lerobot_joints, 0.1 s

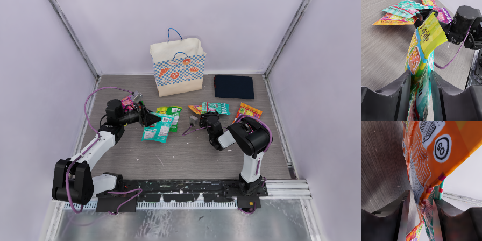R joints 30 108 31 56 21 -76, 406 -179 63, 93 12 -35, 35 -5 93, 28. L joints -10 71 38 16 53 -14, 292 110 217, 42 -89 -17, -77 -45 46, 27. Camera -165 -12 972, 50 1 -87, 0 -100 -2
{"right_j1.pos": 29.7, "right_j2.pos": 108.3, "right_j3.pos": 30.7, "right_j4.pos": 55.9, "right_j5.pos": 21.2, "right_j6.pos": -76.4, "right_grip.pos": 32, "left_j1.pos": -10.3, "left_j2.pos": 70.6, "left_j3.pos": 38.0, "left_j4.pos": 15.7, "left_j5.pos": 53.4, "left_j6.pos": -13.9, "left_grip.pos": 31}

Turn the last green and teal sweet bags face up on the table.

{"right_j1.pos": 29.8, "right_j2.pos": 108.1, "right_j3.pos": 30.7, "right_j4.pos": 54.9, "right_j5.pos": 20.8, "right_j6.pos": -76.2, "right_grip.pos": 0, "left_j1.pos": -14.2, "left_j2.pos": 64.8, "left_j3.pos": 33.7, "left_j4.pos": 15.1, "left_j5.pos": 49.7, "left_j6.pos": 25.1, "left_grip.pos": 0}
